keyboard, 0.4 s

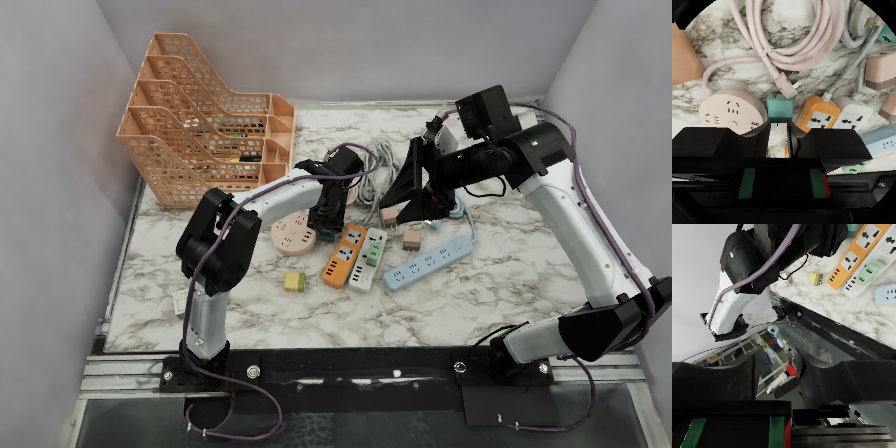R 101 614 386, -80 60 8, 60 80 -5, 49. L -22 900 504, 4 95 31, 99 1 -16, 27. Camera 948, 0 87 50, 100 0 0

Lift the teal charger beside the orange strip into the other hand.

L> a1 f2 z30
